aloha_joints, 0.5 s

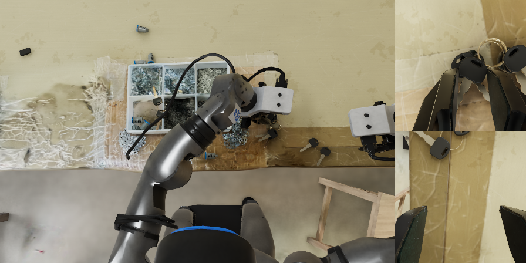R joints -109 -85 118 42 50 -28 90, 262 -304 68, -4 28 -96, 100 7 -2, 55. L joints -99 3 -56 56 -15 35 -70, 313 -126 22, -11 -56 -82, -98 18 1, 22. Camera 138 -1 690, 21 5 -98, 0 -100 -5
[-1.725, 0.054, -0.982, 0.971, -0.269, 0.606, -1.218, 0.26, -1.899, -1.482, 2.063, 0.725, 0.879, -0.496, 1.575, 0.67]

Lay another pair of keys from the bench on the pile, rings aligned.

[-1.721, 0.054, -0.981, 0.958, -0.269, 0.623, -1.211, 0.45, -1.899, -1.482, 2.063, 0.725, 0.879, -0.496, 1.575, 0.67]
